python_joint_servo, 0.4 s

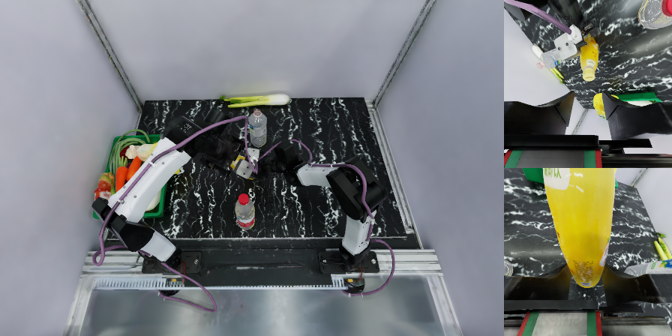R joints 35 107 54 26 -39 -36, 336 43 87, 20 91 -35, 95 -10 29, 57. L joints -39 88 102 -78 5 85, 276 112 279, 29 -34 -89, -76 49 -43, 57. Camera -176 9 958, 51 2 -86, 0 -100 -2
right.servo_j([0.610, 1.868, 0.946, 0.449, -0.683, -0.628])
right.gripper.move(0.057)
left.servo_j([-0.682, 1.531, 1.777, -1.359, 0.088, 1.476])
left.gripper.move(0.057)

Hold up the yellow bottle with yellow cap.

right.servo_j([0.622, 1.833, 0.965, 0.398, -0.663, -0.683])
right.gripper.move(0.043)
left.servo_j([-0.690, 1.499, 1.715, -1.305, 0.080, 1.480])
left.gripper.move(0.056)
